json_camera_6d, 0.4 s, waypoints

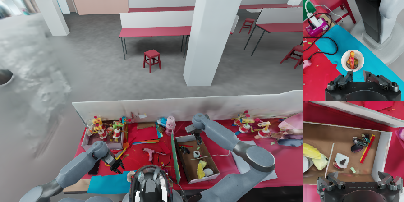R 353 316 1115, 14 63 76, -30 -70 64, 94. L -209 521 1013, 38 75 54, -66 63 -41, 24. Camera 1245, -2 -71 -71
{"right": {"position": [0.353, 0.316, 1.115], "rotation": [-0.944, 0.318, -0.088, -0.297, -0.705, 0.644], "gripper": 0.094}, "left": {"position": [-0.209, 0.521, 1.013], "rotation": [0.652, 0.197, -0.732, -0.656, 0.631, -0.414], "gripper": 0.024}}

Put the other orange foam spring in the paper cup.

{"done": true}
